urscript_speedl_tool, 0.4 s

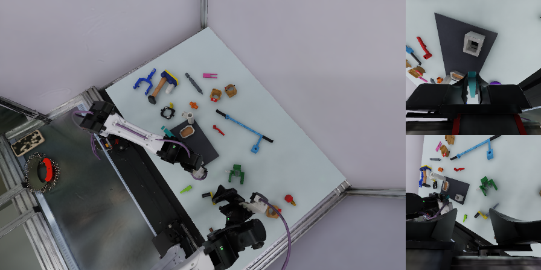R 99 762 -24, 19 60 78, 74 43 -52, 85. L -74 888 157, 29 95 9, -66 27 -70, 20. Camera 955, 0 97 26, 100 0 0

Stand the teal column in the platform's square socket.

speedl(in_tool([0.000, 0.000, 0.000, 0.00, 0.00, 0.00]), a=5) # right
rq_move(0) # right
speedl(in_tool([0.088, -0.078, -0.221, -0.14, 1.18, 0.09]), a=5) # left
rq_move(255) # left
